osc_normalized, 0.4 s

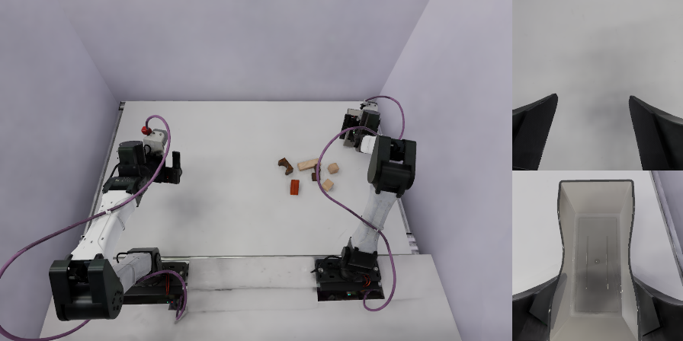R 542 -436 40, 81 -21 -55, -24 -97 3, 79. L 306 277 154, 76 -20 -61, -22 -97 5, 91. Camera -177 15 940, 51 -4 -86, -2 -100 3

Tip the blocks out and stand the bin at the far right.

[0.002, -0.003, -0.001, -0.004, -0.002, -0.007, 0.14, 0.000, 0.000, 0.000, 0.000, 0.000, 0.000, -1.00]
